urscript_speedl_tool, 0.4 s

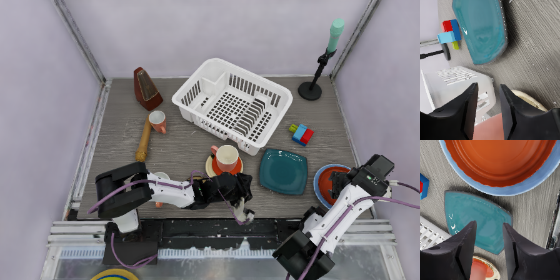R 398 828 295, 25 92 32, -11 35 -93, 33. L 119 877 330, 81 52 25, -45 84 -31, 27. Camera 966, -2 87 50, 100 2 0

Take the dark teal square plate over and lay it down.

speedl(in_tool([0.000, 0.000, 0.000, 0.00, 0.00, 0.00]), a=5) # right
rq_move(158) # right
speedl(in_tool([-0.001, 0.149, 0.074, -0.14, 0.02, 0.09]), a=5) # left
rq_move(179) # left
